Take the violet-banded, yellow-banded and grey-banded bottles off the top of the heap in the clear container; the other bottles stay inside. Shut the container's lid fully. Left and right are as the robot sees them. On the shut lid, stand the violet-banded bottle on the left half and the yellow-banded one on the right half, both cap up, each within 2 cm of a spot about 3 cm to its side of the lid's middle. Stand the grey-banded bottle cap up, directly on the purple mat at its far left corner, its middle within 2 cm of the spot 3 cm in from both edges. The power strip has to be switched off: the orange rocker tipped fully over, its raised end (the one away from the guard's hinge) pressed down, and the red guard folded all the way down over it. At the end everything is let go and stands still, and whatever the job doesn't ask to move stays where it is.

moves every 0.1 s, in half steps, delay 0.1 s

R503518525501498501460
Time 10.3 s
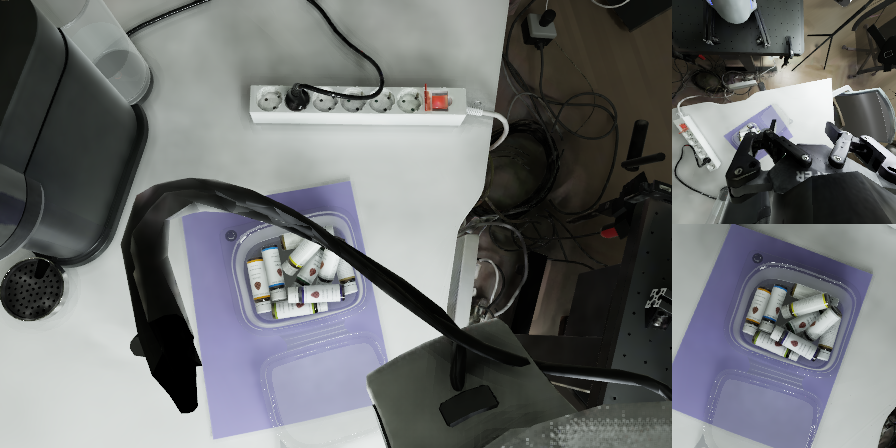C579 R521602218506597477461481410088e635521219

R508534549503496506460
R509550573504494507460
R512544568504494507460
R513544572507494507460
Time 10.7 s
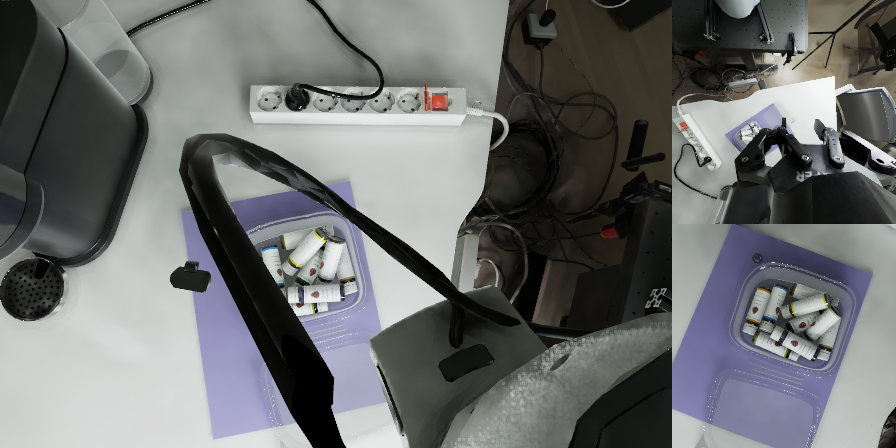C579 R522606223504597477462480410051e636521219

R513544575507492507460
R515550582509490508466
R513540566507492507482
R515542571507492507492
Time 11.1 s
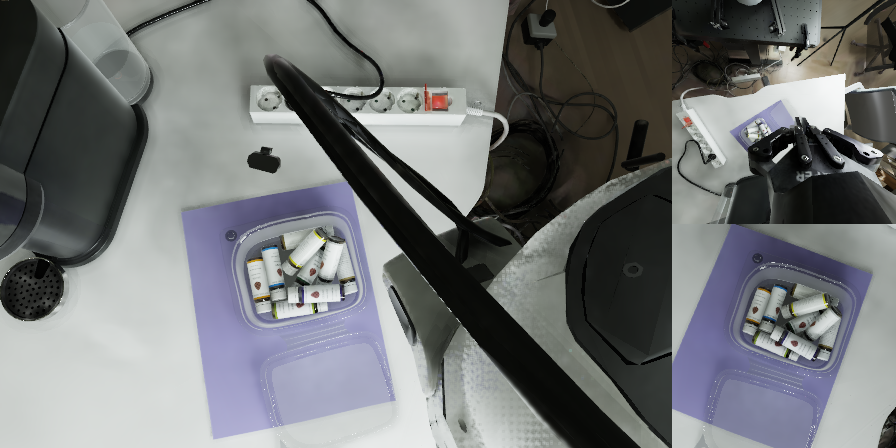C579 R523613233502598479465481408004e636521220

R515544573509492508500
R514550583509490508500
R513542569507492507500
R512544571507492507500
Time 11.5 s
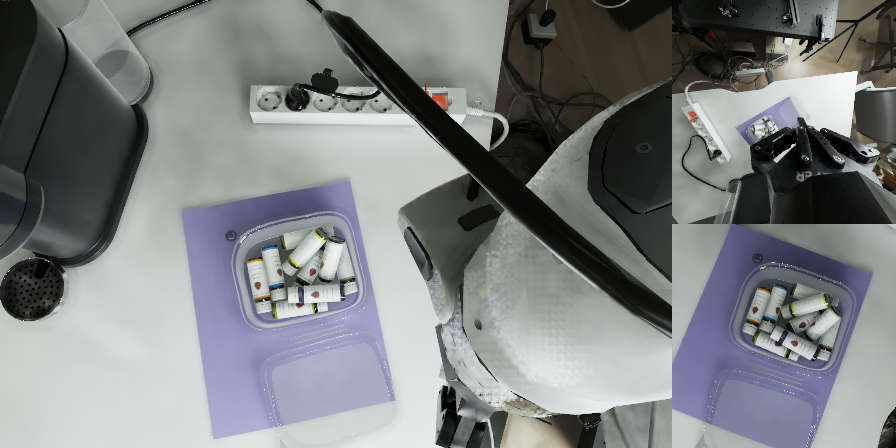C579 R525619243498598481468481407000e636520221

R512546573509492506500
R514552583510490507500
R512542568509492506500
R513544569507492504500
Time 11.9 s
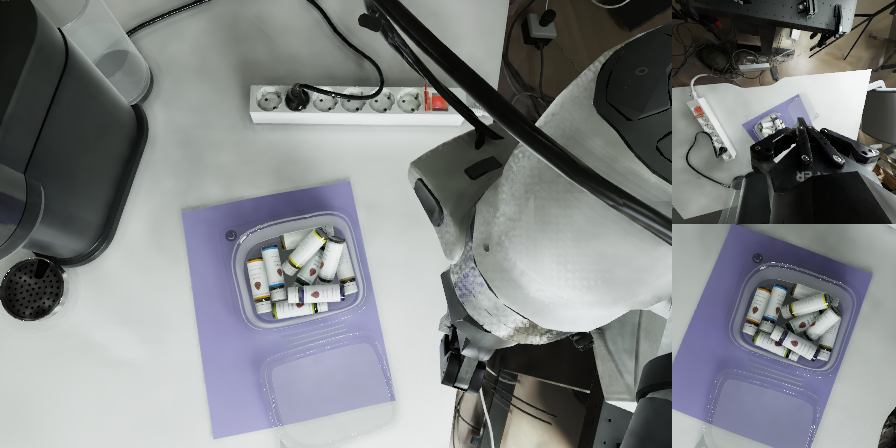C579 R526626252496598483471482406000e634520222

R512546573509492506500
R514550583510490507500
R513542569509492506500
R515544571507492504500
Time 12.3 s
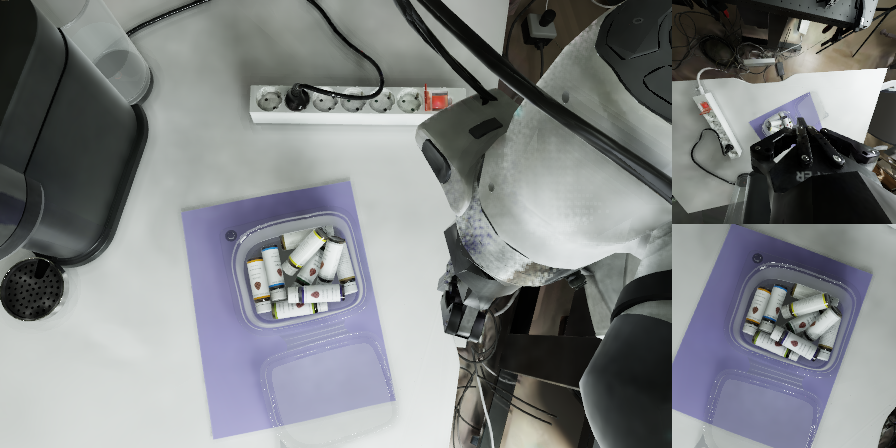C579 R527633262493599485474484405000e631520224

R515546573507490504500
R515550582509490506500
R512542568507492504500
R512544568507492504500
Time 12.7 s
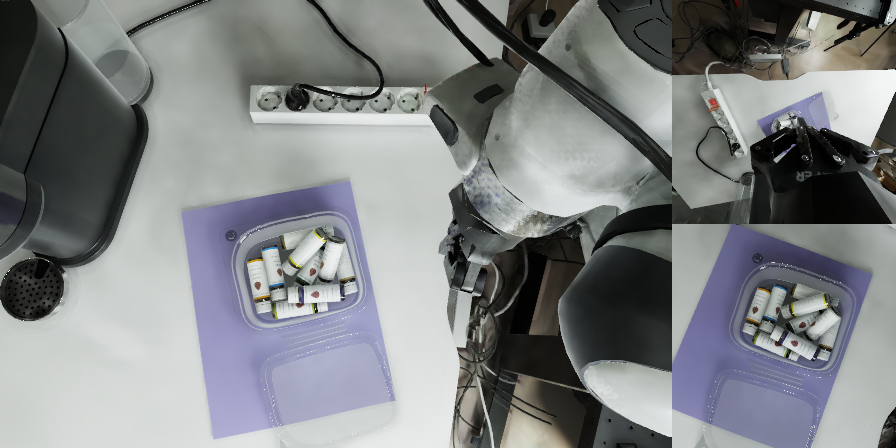C579 R529639272490599487477485404000e627521227

R511546569507492507500
R512550579507490507500
R510542564506492506500
R510544564504494507500
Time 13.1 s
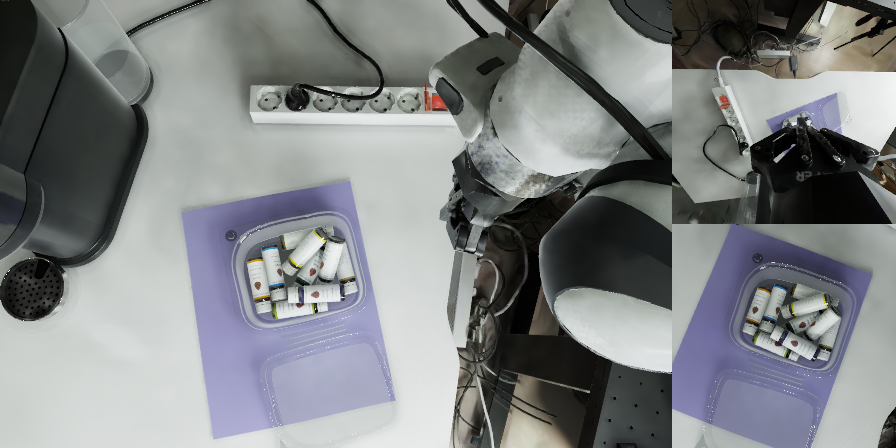C579 R531646282489599490481488402000e622521230

R505544564503494508500
R505548572504492510500
R503540559503494508500
R503542565504494507500
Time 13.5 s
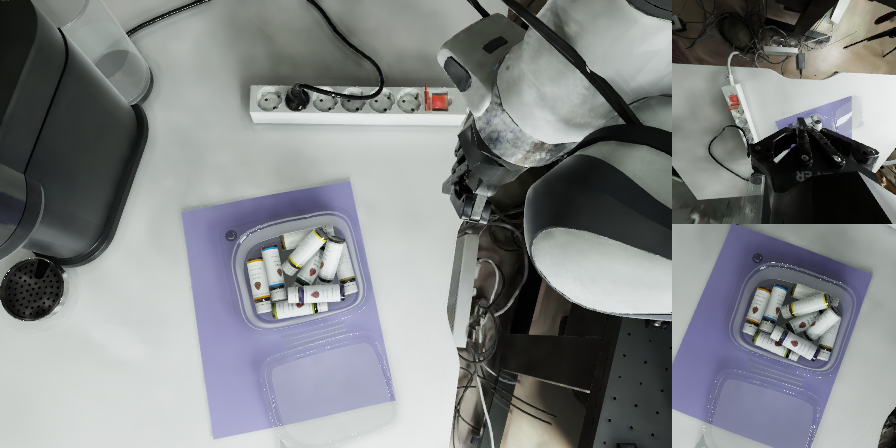C579 R533653291486599493485490402000e617523233

R501544571504494507500
R499546581504494510500
R498538568504496507500
R498542574504494507500
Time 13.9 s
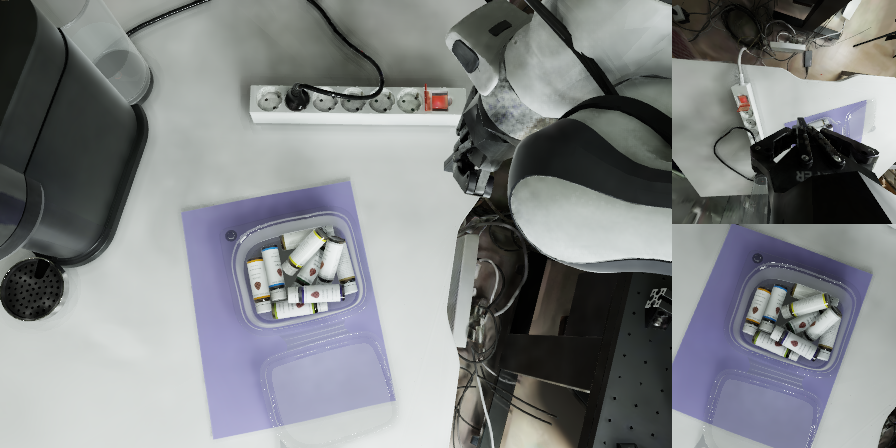C579 R535660300483598495487492401000e612524237

R496544575504494507500
R497548583506492508500
R496538569504494507500
R496542572504494507500
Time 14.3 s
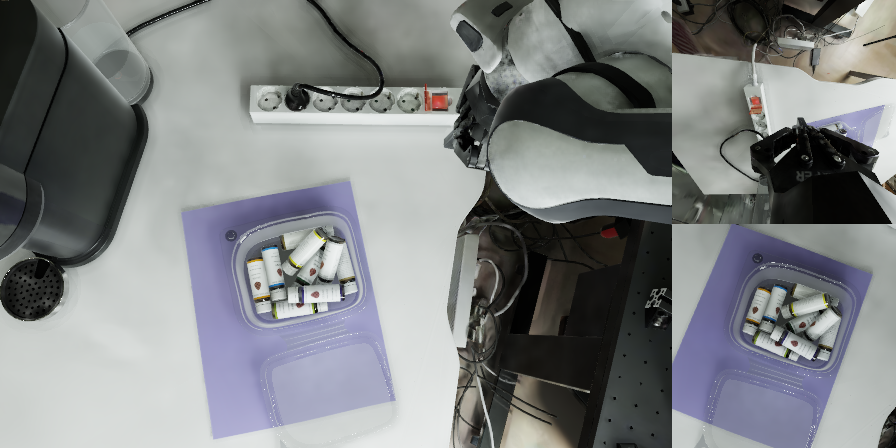C579 R536666310481598496490494401000e605528243

R495544574504494507500
R494546578506494508500
R494540567504496507500
R492538559504496507500
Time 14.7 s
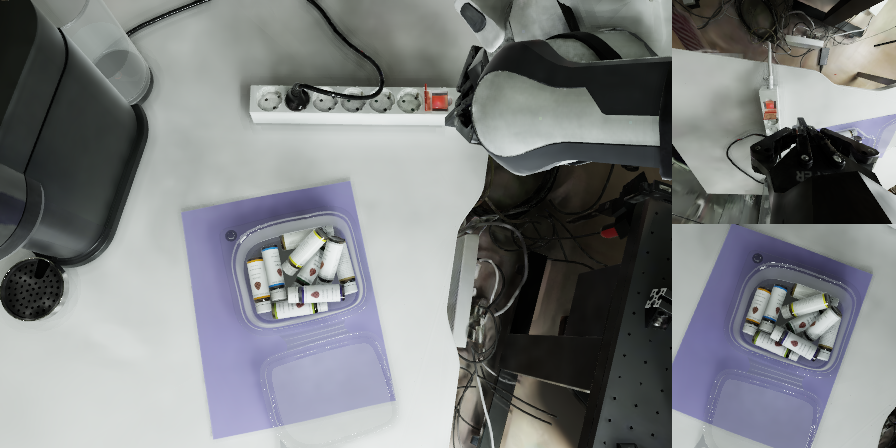C579 R538672320479598498493497400000e600532248

R491532552504496507500
R488526547504496507500
R489522543503496508500
R489518537501496507500
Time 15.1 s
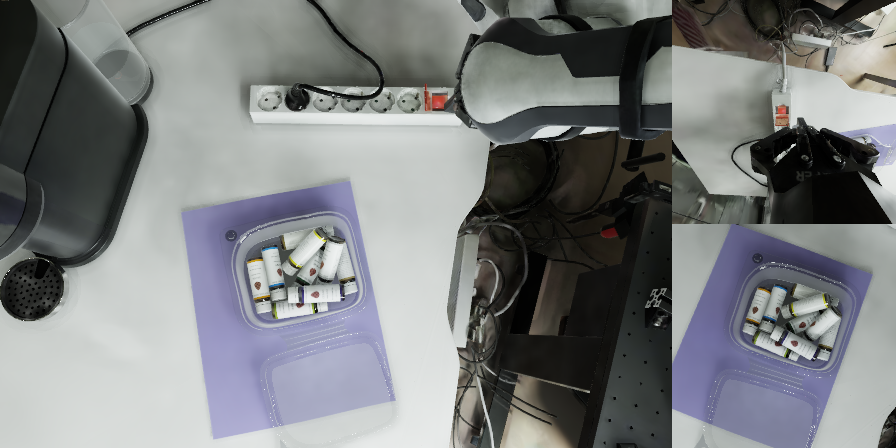C579 R539678326478597499495498400000e596536254

R489514531501496507500
R489510528503498506500
R489510526503498506500
R487508524503498506500
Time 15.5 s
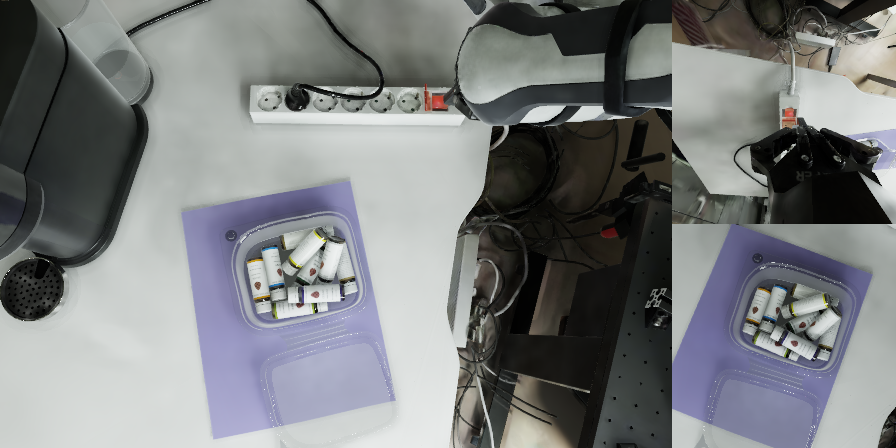C579 R539680330477597500496499400000e595538257

R489510526501498507500
R489506520501498507500
R489504517
R490500513
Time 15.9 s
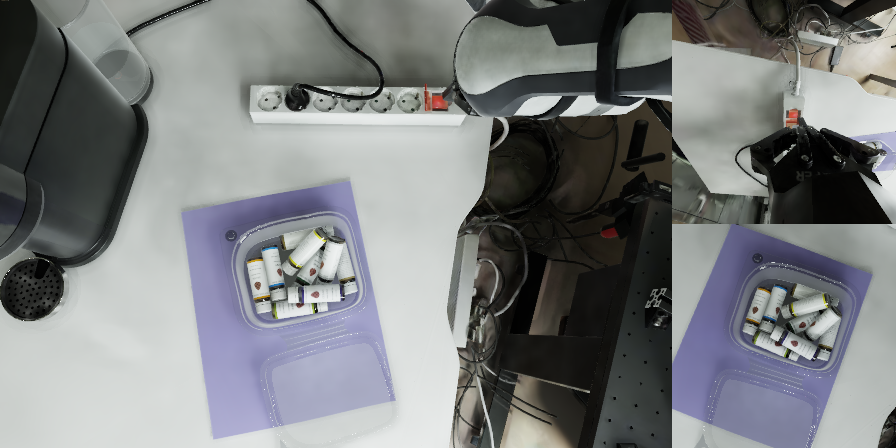C579 R539682332476597500497499400000e595539258

R487498510
R487496507
R487498507
R490498507
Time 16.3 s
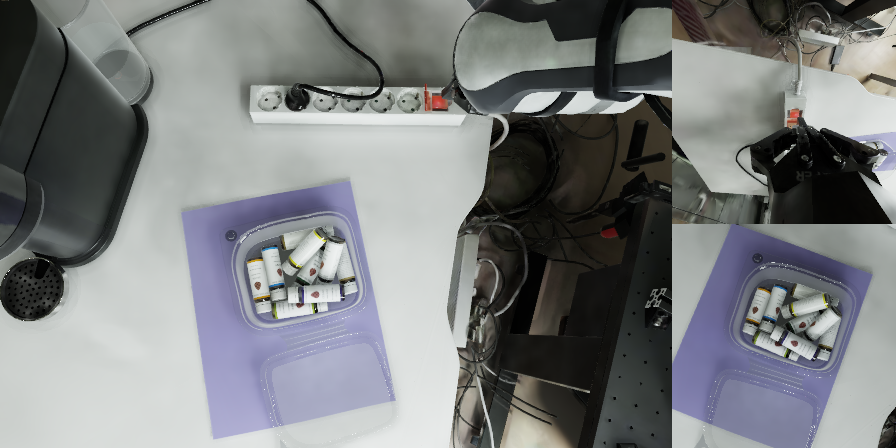C579 R539682333475597500497500400000e595539259

R496500507
R499500504
hold
hold
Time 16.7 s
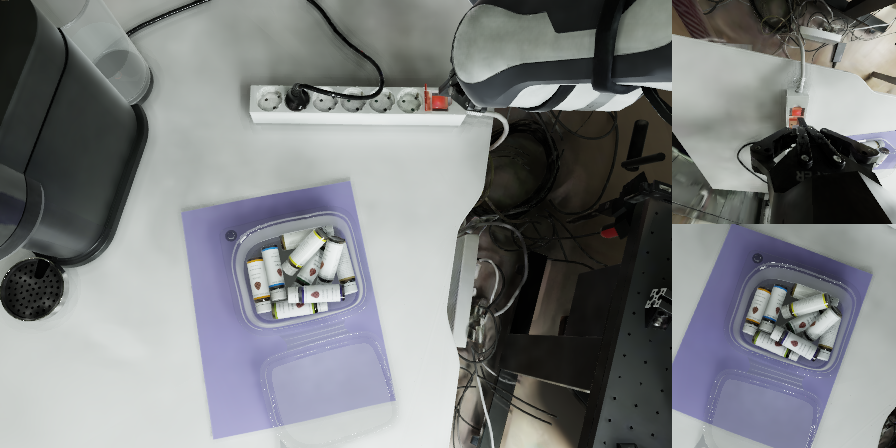C579 R538682334473596501497500400000e595540260

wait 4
R499514499
R497526500501498499500
R496534501
R497538503500496497500
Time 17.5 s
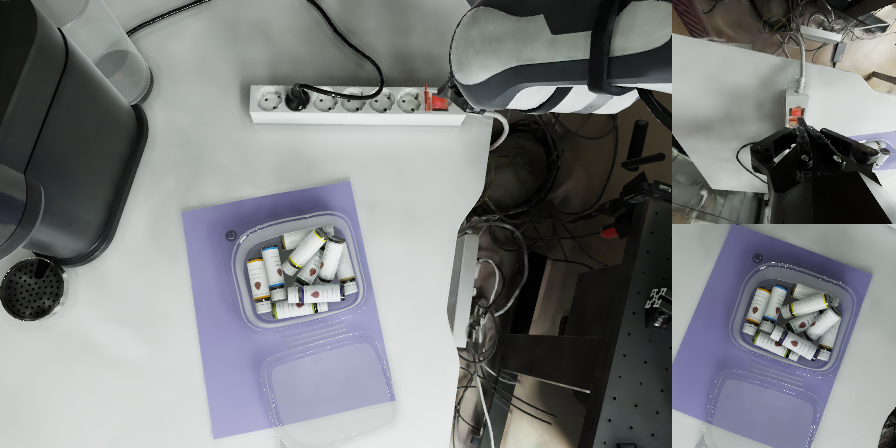C579 R538683333474596501498500400000e594540260

R496528504
R497522506
R497516506
R499516504
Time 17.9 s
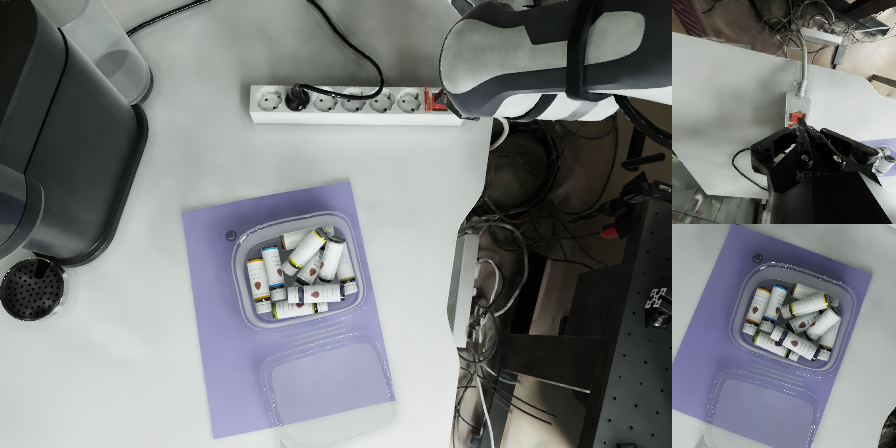C579 R537688333475597500499500400000e592543262

R500518503
R500520503
R500516503
R500512503
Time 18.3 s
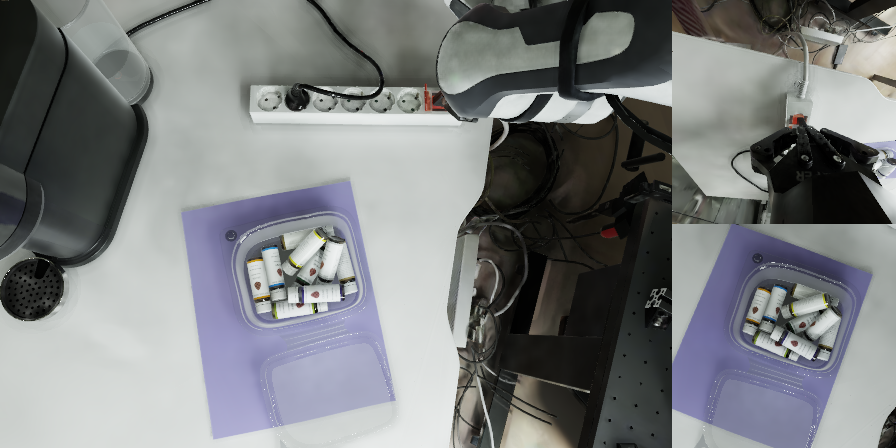C579 R537689333474597500499500400000e591544263

R500510503
R500510503
R500510503
R500510503
R501510501
R501510501
R501510501
R501510501
R501510501
R501510501
R501510501
R501480501
R501450501
R496424501
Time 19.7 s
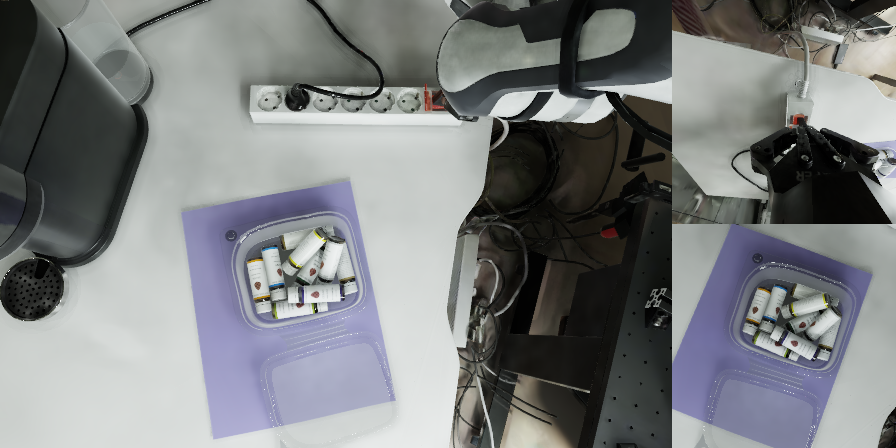C579 R537689334474597500499500400000e592544263

R493402499
R472408489
R456422482
R463446481
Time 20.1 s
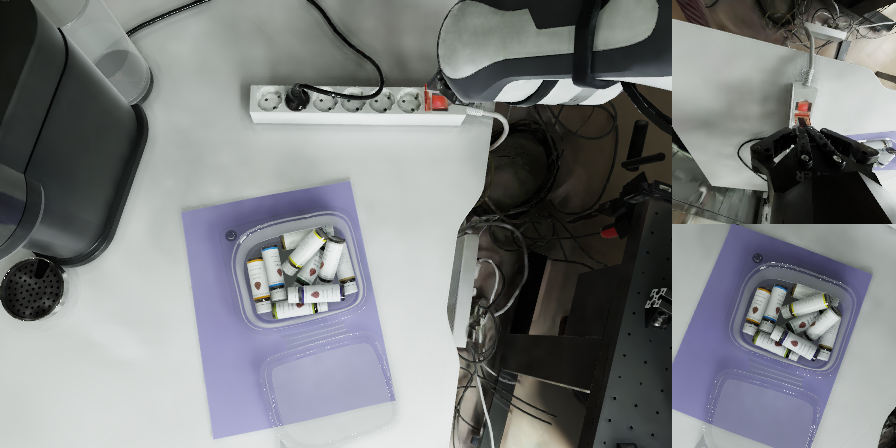C579 R533681336472596501499501400000e593542261

R467476482
R479496487497500494500
R484504493497500494500
R491512497497500494500
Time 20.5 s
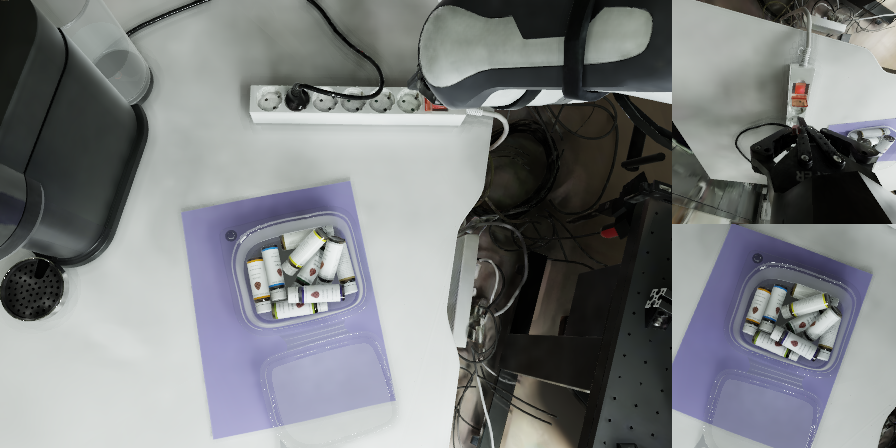C579 R526678334471596501500501400000e592541259

R497516497497502494500
R499516496497502494500
R499512496
R499508496
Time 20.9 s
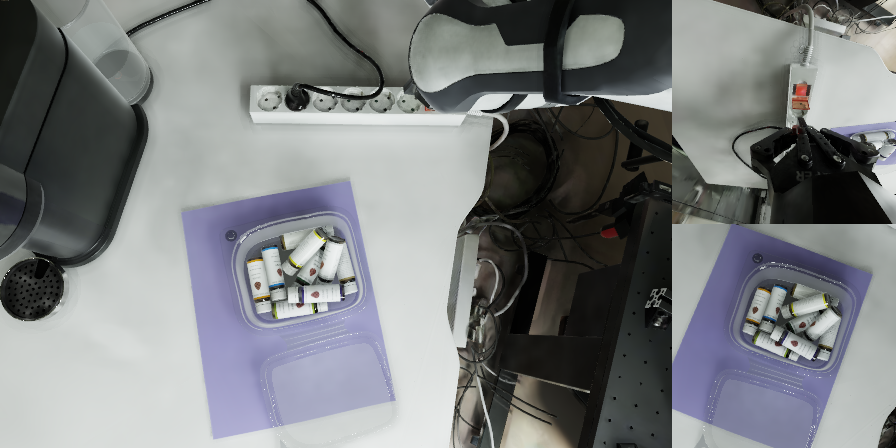C579 R526682334473596500500500400000e590544260

R499506499
R499504499
hold
R499494499
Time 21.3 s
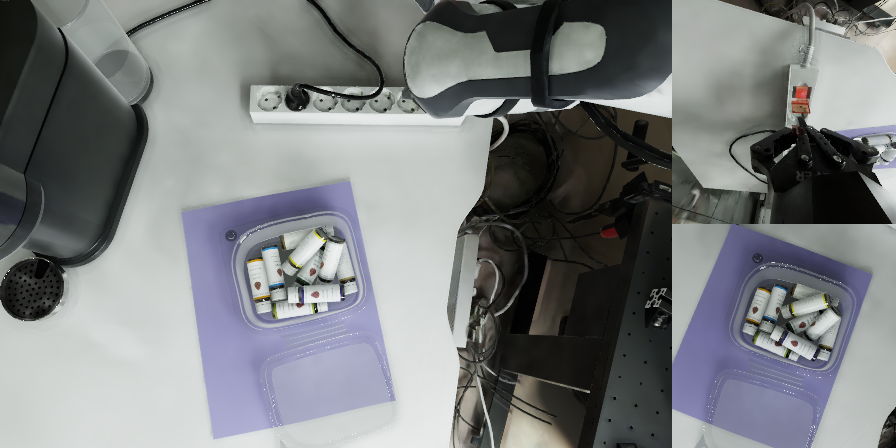C579 R525685334474596500501500400000e588545261

R500490500
R500488500
R501488499
R503488497
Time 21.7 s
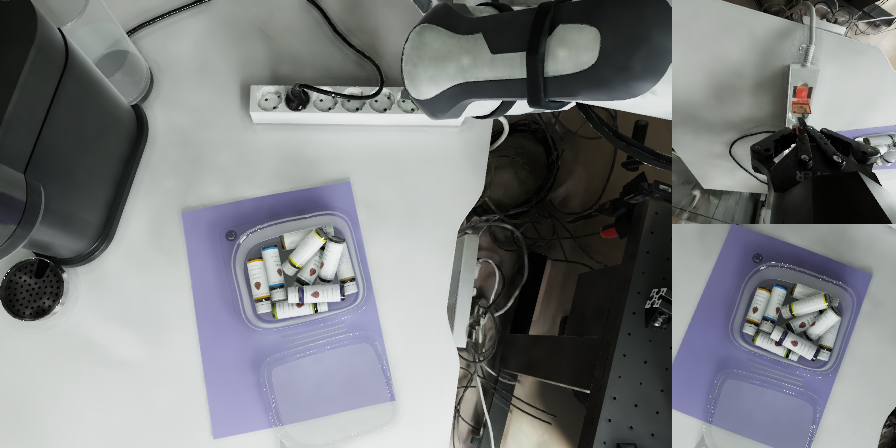C579 R525686334474596500500500400000e588546262

R504490496
R504490496
R504490496
R506492494
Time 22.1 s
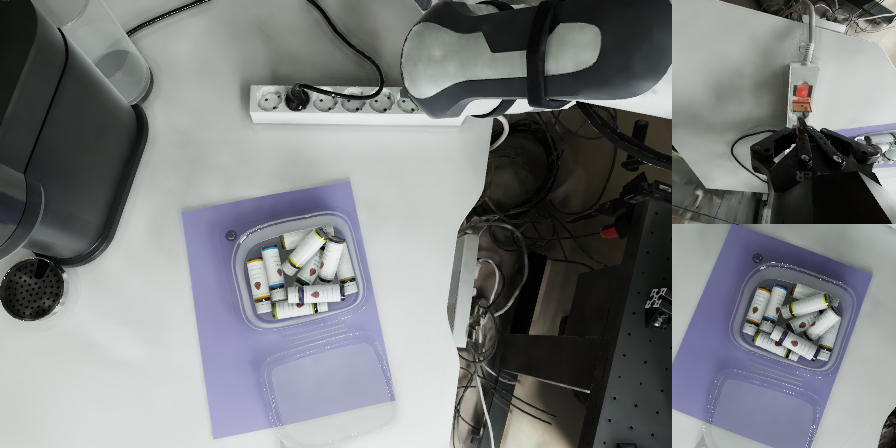C579 R525685335473596500498500400000e588545262

R506496494
R507498493
R508502491
R507502493
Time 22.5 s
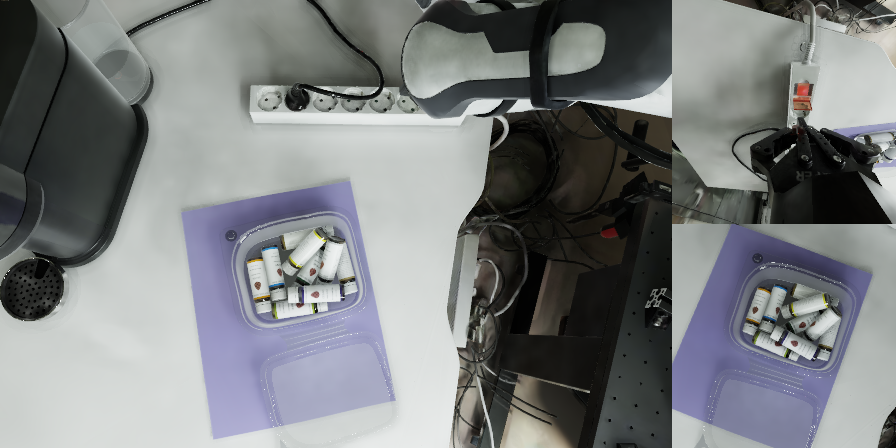C579 R525684335474596501499500400000e589545261

R506500494
R503498497
hold
hold
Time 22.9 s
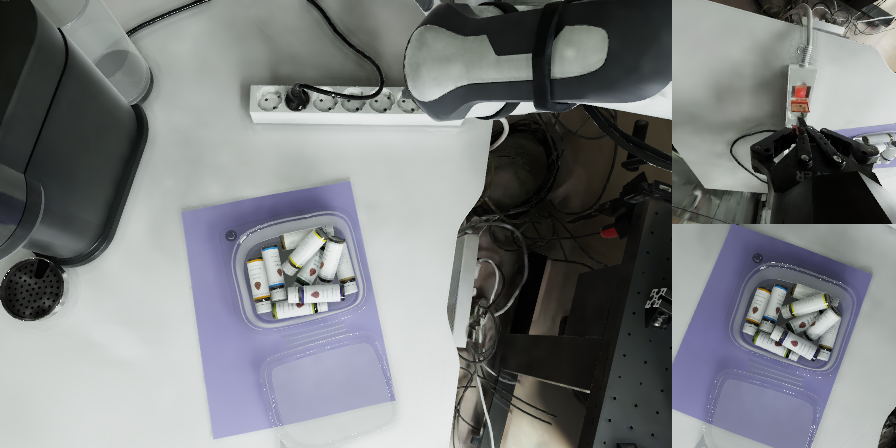C579 R525684334474597500499500400000e589545261

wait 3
R509502503
R516502501
R521502501
R525502503
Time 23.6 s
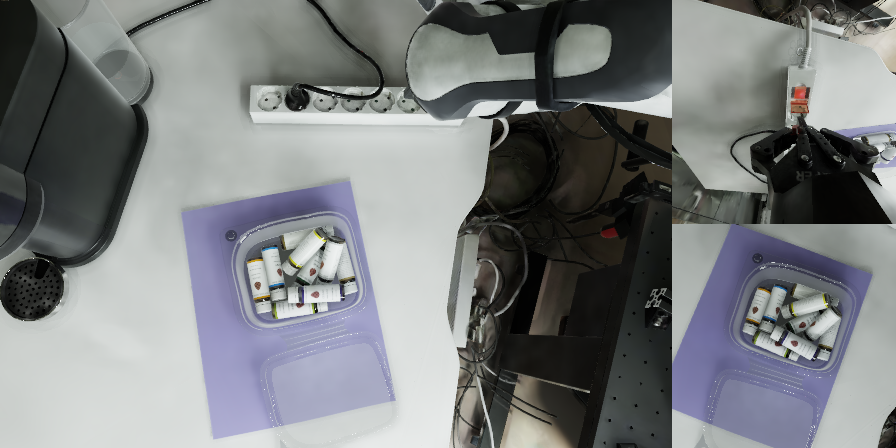C579 R526684334474597500499499400000e589544261

R525500503
R527500504
R525502503
R525504503503496503500
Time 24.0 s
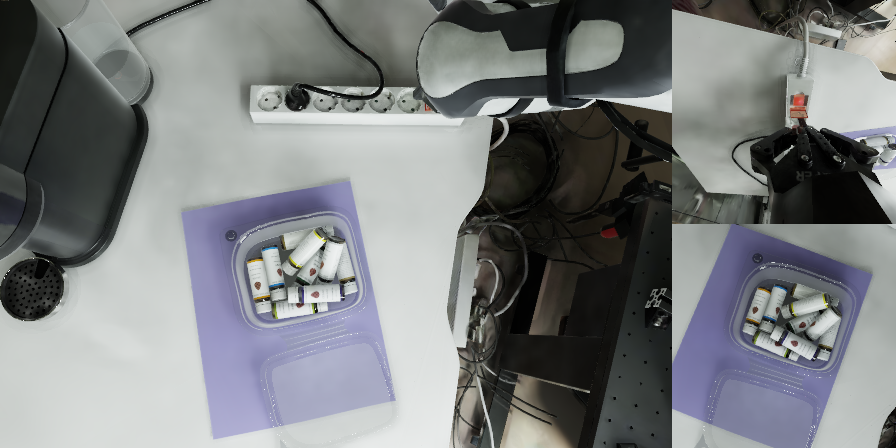C579 R530685334475597499498499400000e590544261

R523508503503496503500
R520510503504496504500
R517512503504496504500
R514514503504498504500
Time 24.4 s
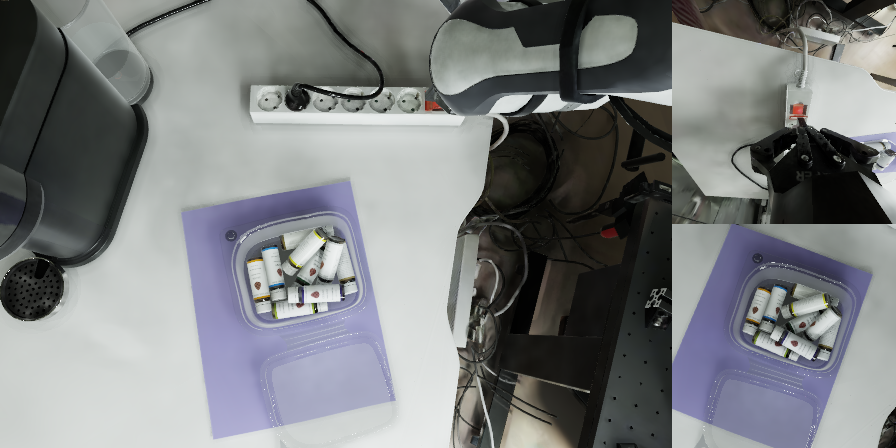C579 R534686334476597499499498400000e591543262

R506510503503498506500
R503510503503500506500
R501512504504500507500
R500512506504500507500
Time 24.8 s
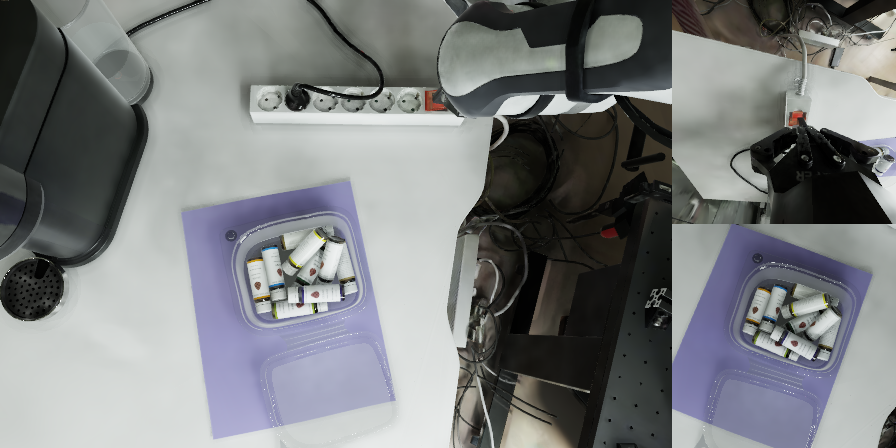C579 R537687333477597499499498400000e592543262

R499516504504500507500
R497520506503500506500
R494520506503500506500
R493518507503500506500
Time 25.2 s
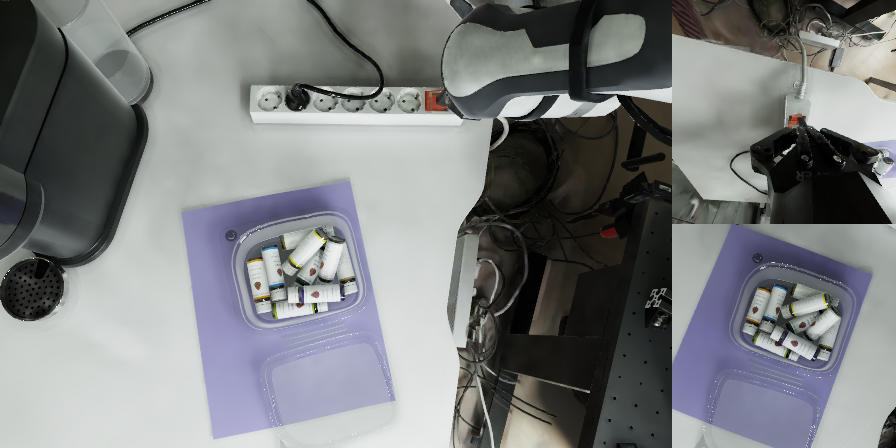C579 R538688333477597499500498400000e592543263

R490516507504500507500
R489516509504500507500
R490516510504500507500
R490516510503500506500
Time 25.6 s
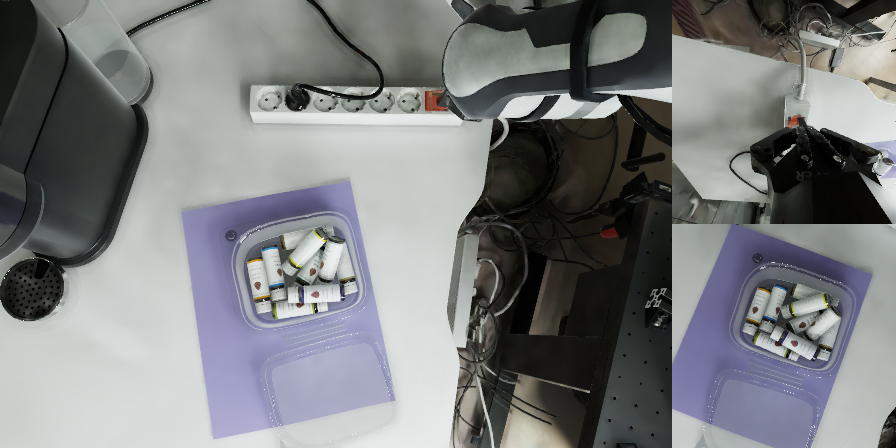C579 R538689333476597499500499400000e593543263

R492514509
R493512507
R493508507
R493506507
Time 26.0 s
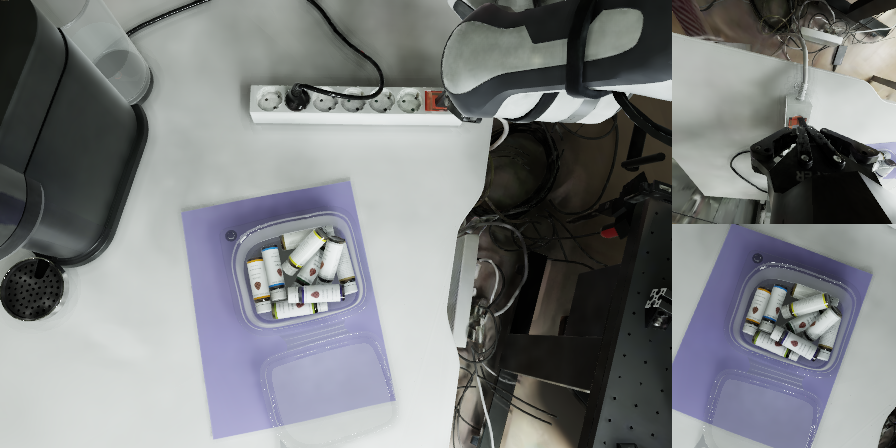C579 R538690333474597500500500400000e593544264

R493506507
R494506506
R496506504
R496506501
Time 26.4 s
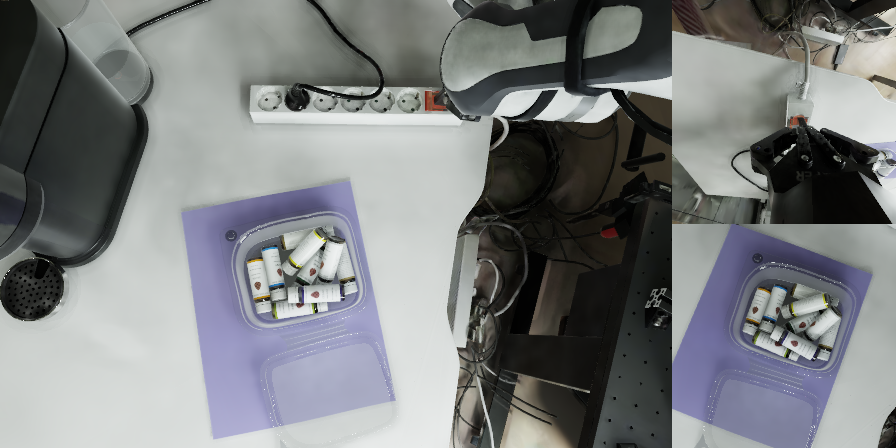C579 R538690334474596500500500400000e593544264

R497508500
R497508500
R497508500
R497508500
R497508500
R497508500
R497508500
R497508500
R496476499500500500540
R496446499500500500540
R481428476500500497540
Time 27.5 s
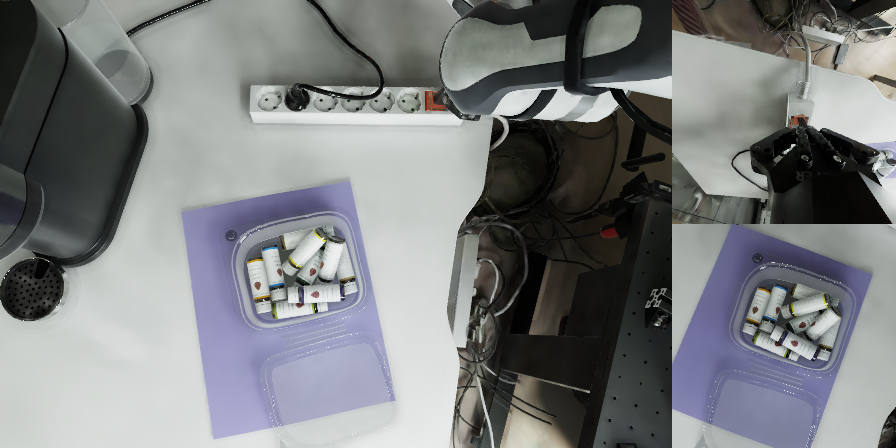C579 R537689334473596500500500400007e592544264

R471412449499500493540
R464418420498498490529
R462428401498498487516
R471442393498498487500
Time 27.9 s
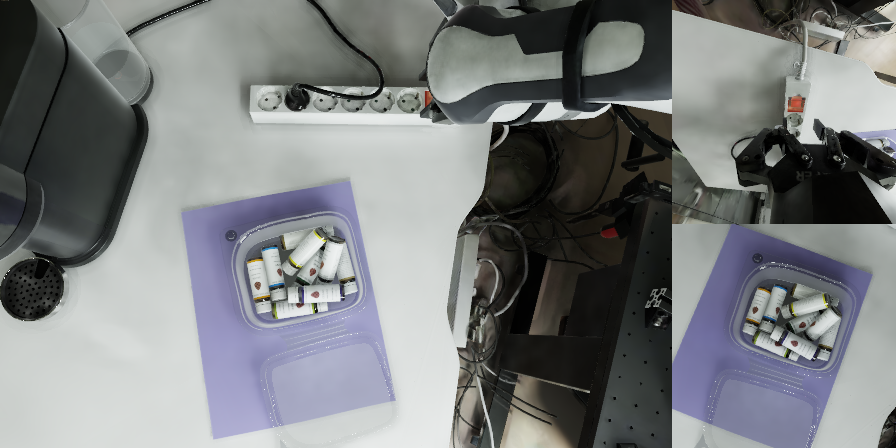C579 R529682331474597501501501400054e592541259

R492456411498500487500
R496460415498500487500
R496460418500500486500
R489458411500500486500
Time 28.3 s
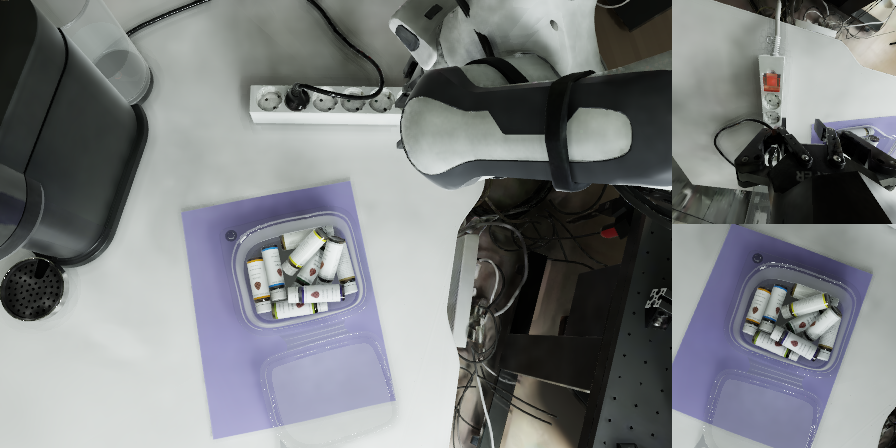C579 R522679319477597500502501400056e590539252

R494460421498500487500
R492460417498500487500
R492462417498500487500
R489464411500502486500
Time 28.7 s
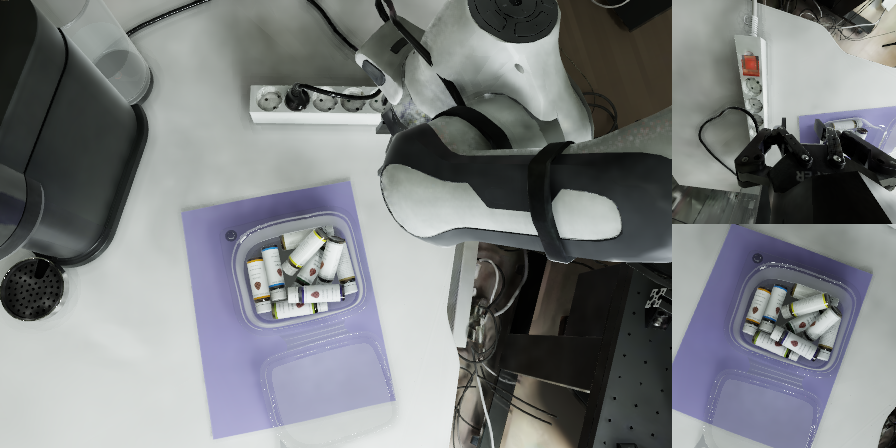C579 R515678309481598500503501400056e589538247

R498466425500502489500
R494468424501502487500
R494472424500500486500
R488474418500500486500
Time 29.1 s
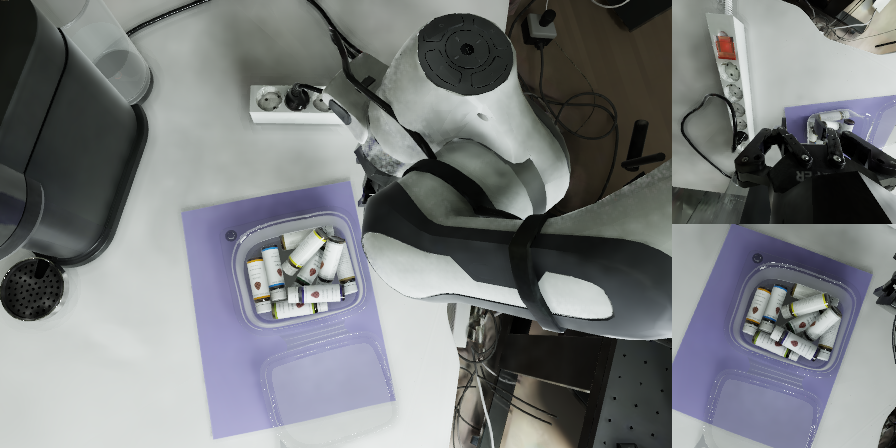C579 R508677298485599500504500400056e587537243

R492472434501500487500
R487474434501500487500
R482478435503502486500
R477482430503502486500
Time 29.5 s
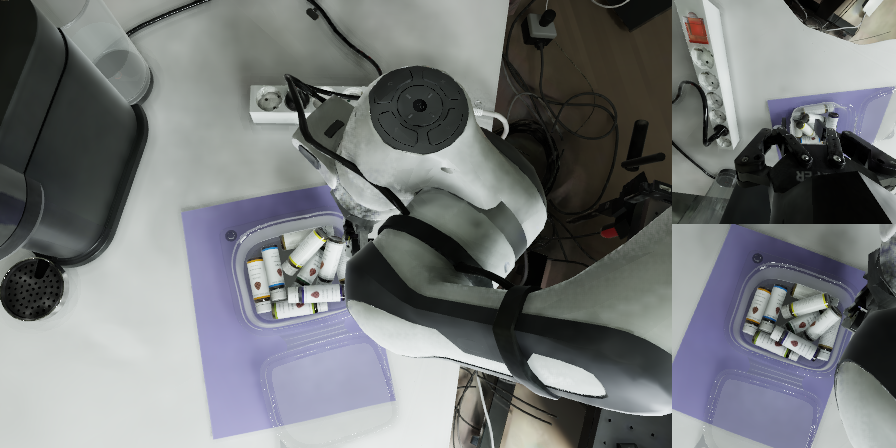C579 R503677286488599499505499400056e585537238

R483486444504502487500
R480492444504500487500
R478496448506500486500
R477498452506500486500
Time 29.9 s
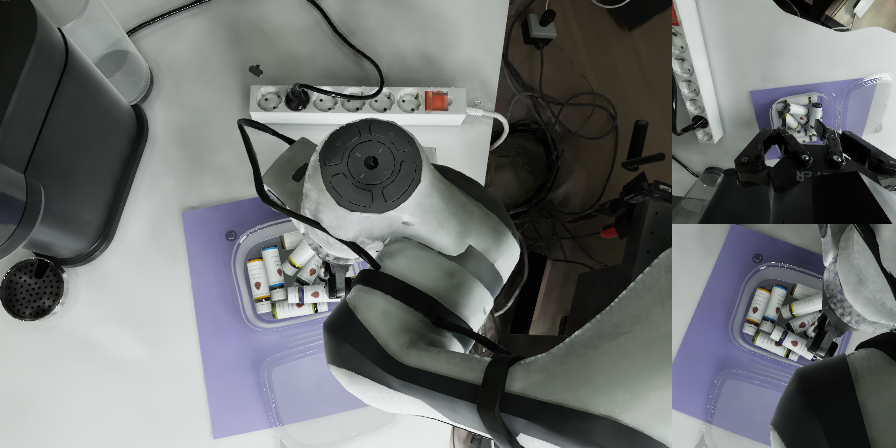C579 R498677275492600498506498400056e583538235

R478496456506502486500
R486494469506502489500
R493498482506502489500
R498500490506502491500
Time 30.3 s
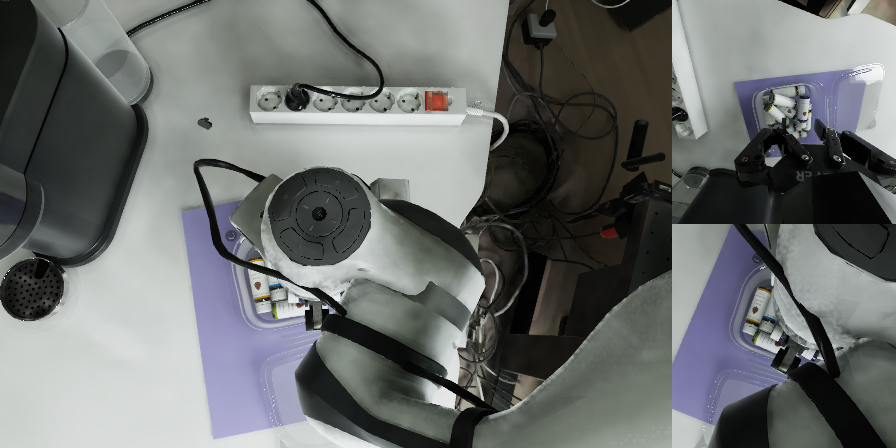C579 R492678267495600498506498400056e580540232

R503502494506502491500
R504502493506502491500
R504500493506502491500
R503498491506502491500
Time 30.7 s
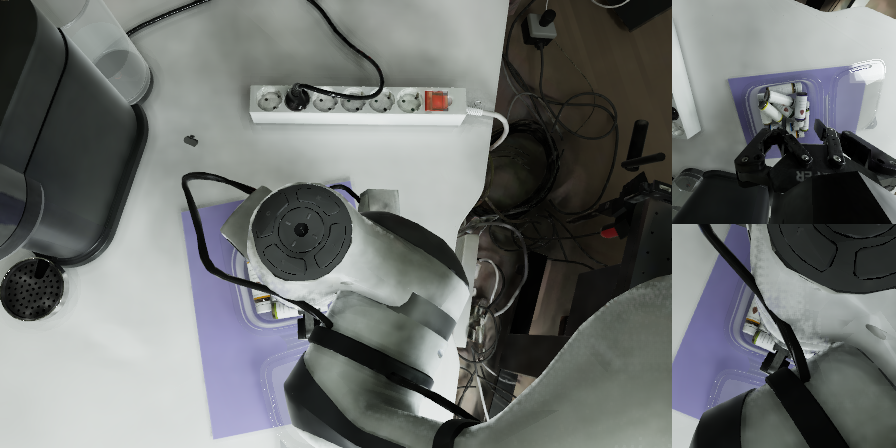C579 R491681265496600498506498400056e578542231

R504496493506502491500
R504496493506502491500
R507492499507502493500
R510488501507502493500
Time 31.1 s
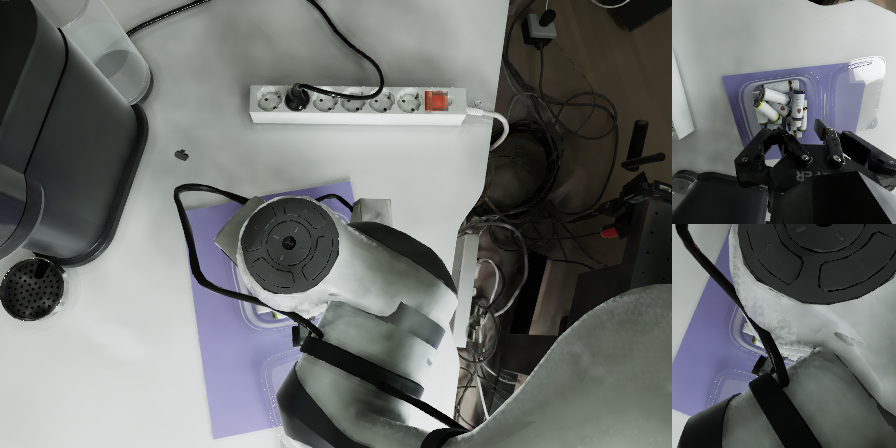C579 R489683263497600497507498400056e576543231

R513486504506502494500
R513484507506502494500
R513482507506502494500
R513482507506502494500
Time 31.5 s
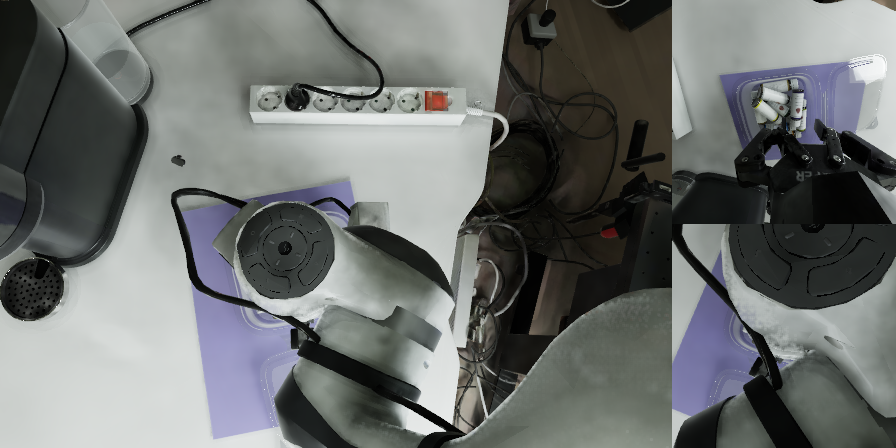C579 R489683262497600498507498400056e576544231

R513482507506502494500
R513484504
R511484503
R508486500
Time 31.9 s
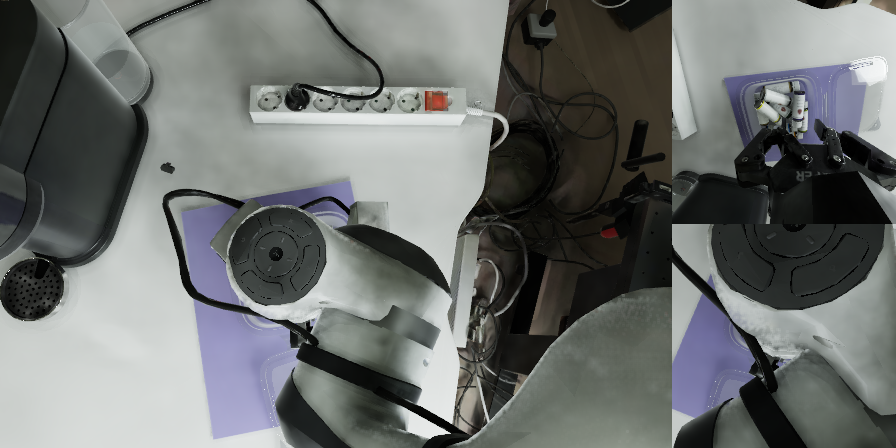C579 R490682263500600500506500400056e576543230

R507490499
R507496499
R508502497
R508504497
